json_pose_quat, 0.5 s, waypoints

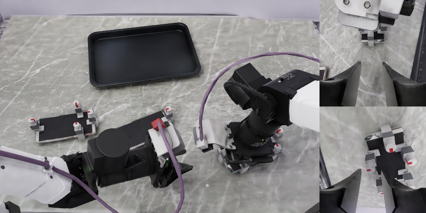R 181 -201 83, -1 17 -98, 99 12 1, 36. L 158 -53 112, 34 -92 -22, -94 -34 0, 36. Camera -116 2 711, 57 0 -82, 0 -100 0
{"right": {"position": [0.181, -0.201, 0.083], "rotation": [0.062, -0.659, -0.747, -0.062], "gripper": 0.036}, "left": {"position": [0.158, -0.053, 0.112], "rotation": [0.356, 0.639, -0.448, 0.514], "gripper": 0.036}}

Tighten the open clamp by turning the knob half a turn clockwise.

{"right": {"position": [0.180, -0.201, 0.073], "rotation": [0.063, -0.659, -0.747, -0.060]}, "left": {"position": [0.158, -0.054, 0.114], "rotation": [0.358, 0.638, -0.447, 0.515]}}
